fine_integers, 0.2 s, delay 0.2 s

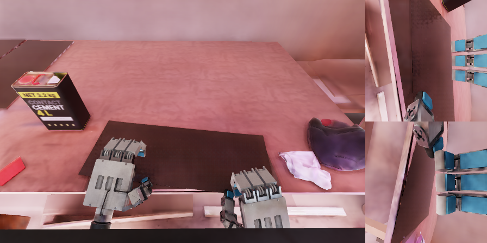R 348 -150 77, 75 10 -66, -63 39 -67, 0, tips -99 -76 127, -75 -73 99, -52 -91 97, -28 -106 93. L 402 133 70, 47 -6 -88, 82 39 41, 63, tips -101 57 140, -111 135 142, -84 150 140, -54 161 136. Base. Head 0 47. Camera 128 1 603, 68 -1 -73, -1 -100 1
34754,-15021,7681,-13282,19227,-4882,0,-9873,-7629,12737,-7500,-7319,9875,-5190,-9083,9744,-2773,-10648,9284,40246,13330,6963,14944,22295,3078,6286,-10114,5737,14000,-11129,13457,14194,-8394,15046,14033,-5407,16142,13558,0,0,0,1,8194

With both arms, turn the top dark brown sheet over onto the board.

34741,-15020,7665,-13282,19227,-4882,0,-9809,-7610,12753,-7495,-7310,9862,-5188,-9078,9737,-2771,-10644,9276,42554,12629,6822,15837,22400,2460,7057,-10132,5616,14057,-11390,13866,14276,-8634,15454,14115,-5634,16565,13678,1,6,2,3,8173
